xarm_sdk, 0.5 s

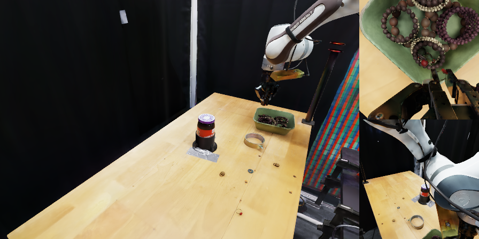R 554 -258 99, -2 -1 -100, 57 82 -2, 17. Camera 357 658 484, 55 -67 -50, -78 -63 -1
arm.set_servo_cartesian([554.0, -258.2, 98.9, -178.8, -0.3, 145.1])
arm.set_gripper_position(166)

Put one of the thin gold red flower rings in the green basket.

arm.set_servo_cartesian([544.1, -267.8, 66.9, -180.2, 0.2, 145.9])
arm.set_gripper_position(0)
